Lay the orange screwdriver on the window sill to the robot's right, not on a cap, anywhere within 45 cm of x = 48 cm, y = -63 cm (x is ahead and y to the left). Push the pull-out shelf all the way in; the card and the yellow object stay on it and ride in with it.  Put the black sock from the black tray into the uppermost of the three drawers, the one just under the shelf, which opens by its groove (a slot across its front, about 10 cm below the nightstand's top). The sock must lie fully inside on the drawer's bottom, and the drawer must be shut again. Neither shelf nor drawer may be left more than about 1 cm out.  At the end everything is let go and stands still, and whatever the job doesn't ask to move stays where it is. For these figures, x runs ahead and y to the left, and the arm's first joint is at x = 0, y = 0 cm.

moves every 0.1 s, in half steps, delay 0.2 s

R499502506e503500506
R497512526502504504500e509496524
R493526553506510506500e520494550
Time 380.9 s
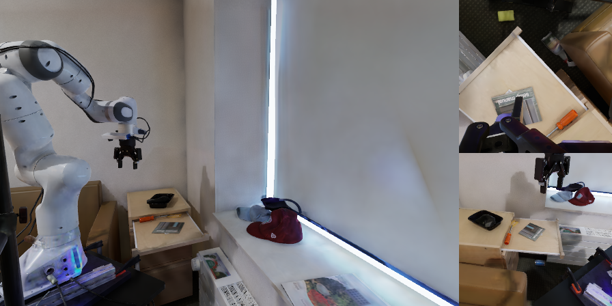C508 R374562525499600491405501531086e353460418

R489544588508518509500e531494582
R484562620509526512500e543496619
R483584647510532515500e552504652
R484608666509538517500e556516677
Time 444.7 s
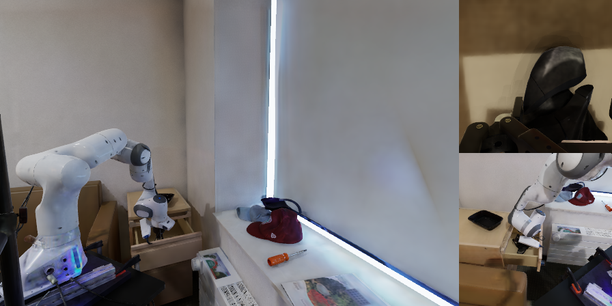C508 R393689576486594530459467585086e384534505

R516390463
R520360454
R519344446
R514344443
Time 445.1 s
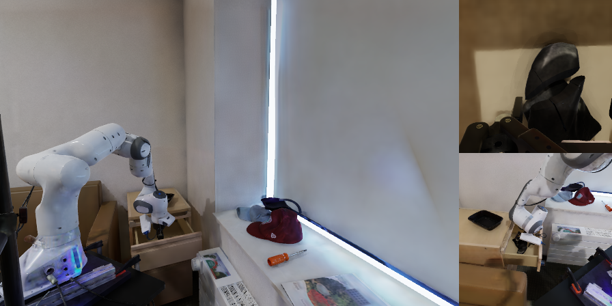C508 R395680573487595530459467585086e385525503

R509350440
R500394452
R495438465
R491474479
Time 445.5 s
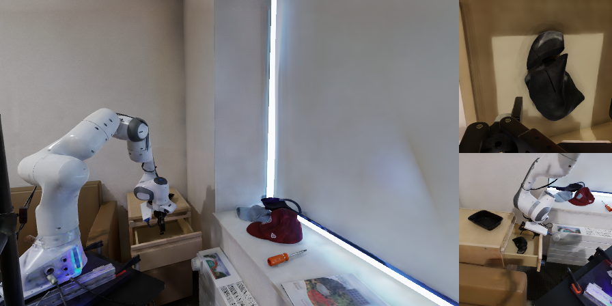C508 R399659567487594531460467585086e385506497

R492496491
R494504499
R497504505
R499502506
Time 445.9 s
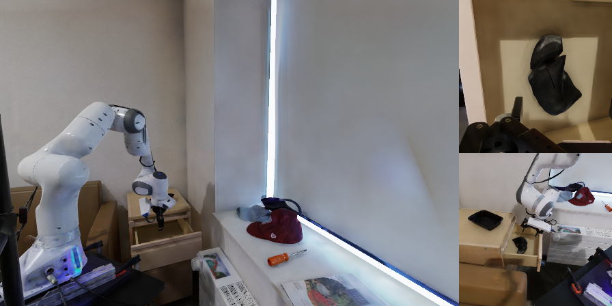C508 R398653563486594530460467585086e384498493

R501502507
R501502505
R501502505
R501502507
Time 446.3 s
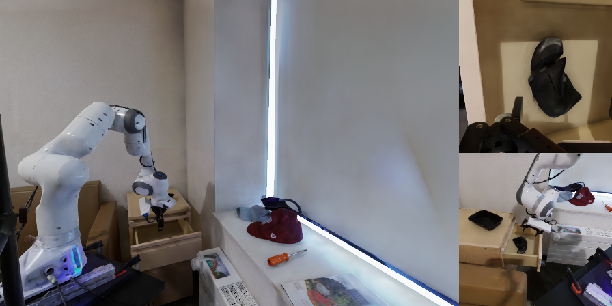C508 R398653563485594530459467585086e384498493

R499502506
R499502506
R499502506
R500504504
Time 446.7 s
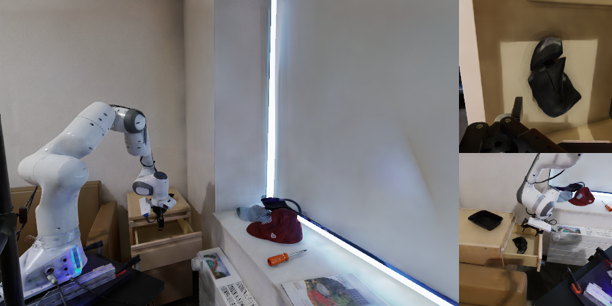C508 R398653563485594530459467585086e385498492

R501504503
R502504501
R503504499
hold
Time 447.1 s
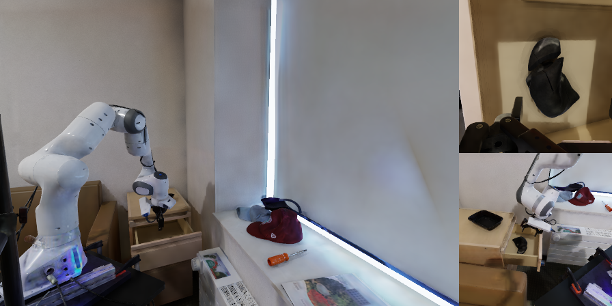C508 R398653564485594530459466585086e385499493

hold
hold
hold
hold
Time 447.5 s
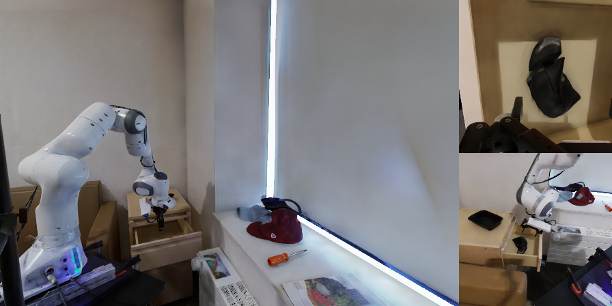C508 R398654564485594530460466585086e386499492

R511502481
R521502464
R536506437503500499500
R547506418
R551506407
R536502429
R532500428
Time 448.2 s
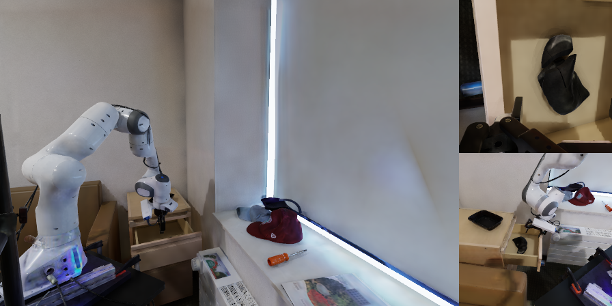C508 R403655557484594531461465585086e391499490

R528498426501496498500
R530498416
R526496425
R530492423
